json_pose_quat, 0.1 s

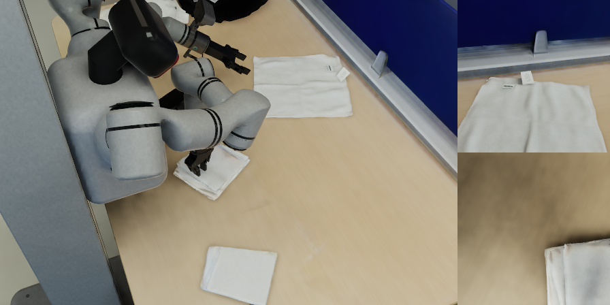R 187 51 62, 0 0 -100, 88 48 0, 20. L 424 327 143, 80 -21 -56, -24 -97 2, 64. Camera -70 -785 1082, 25 62 -74, 93 -37 0
{"right": {"position": [0.187, 0.051, 0.062], "rotation": [0.002, -0.511, -0.859, 0.000], "gripper": 0.020}, "left": {"position": [0.424, 0.327, 0.143], "rotation": [0.066, 0.877, -0.102, 0.464], "gripper": 0.064}}

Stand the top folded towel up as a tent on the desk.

{"right": {"position": [0.180, 0.055, 0.056], "rotation": [0.003, -0.500, -0.866, 0.001]}}
